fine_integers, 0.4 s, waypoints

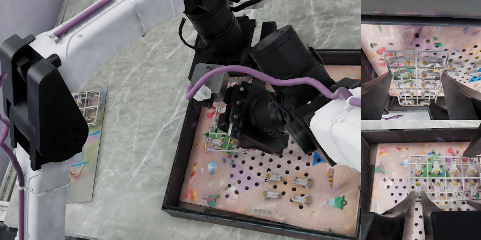R 259 36 76, 1 84 -54, 100 -2 -2, 10. L 353 63 53, -2 -2 -100, -3 -100 2, 76. Camera 2 -200 718, 36 44 -82, 21 -90 -39
25929,3567,7594,-16395,-15908,-8779,1006,35302,6294,5316,31186,-396,-374,7621

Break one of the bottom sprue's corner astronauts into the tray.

27584,-1234,5749,-16392,-15757,-9486,0,35729,7147,5289,31472,-559,-92,3599
